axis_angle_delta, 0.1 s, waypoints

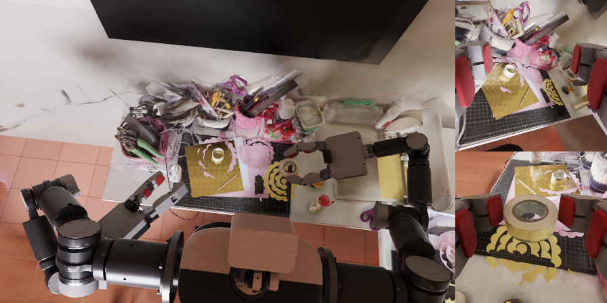R 379 -138 129, -13 85 -51, 99 14 -2, 64. L 258 252 230, 79 -56 -24, -36 -75 55, 106. Camera 6 58 1296, 33 2 -94, 11 -99 1

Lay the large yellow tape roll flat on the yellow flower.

right position: -0.3 0.0 -0.9; rotation: 0.04 -0.01 1.00 0.9; gripper: 6.3
left position: 0.2 0.2 0.0; rotation: 0.24 -0.83 0.50 0.3; gripper: 10.5
